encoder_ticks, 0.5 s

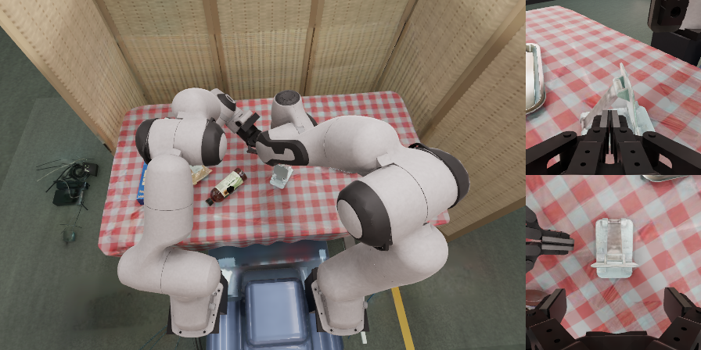R joints 17 -2 6 -142 0 140 7, 434 -60 180, 1 0 -100, -48 -88 0, 85. L joints -9 44 0 -96 -51 93 101, 504 -18 102, -55 -70 -45, -79 62 0, 2. Camera -136 11 1120, 47 0 -88, -1 -100 0
2246,2020,2118,438,2044,3636,2132,85,1951,2548,2050,961,1470,3108,3195,2

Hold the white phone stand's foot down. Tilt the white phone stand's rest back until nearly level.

2243,2114,2115,424,2025,3743,2143,85,1932,2571,2033,947,1454,3155,3204,2
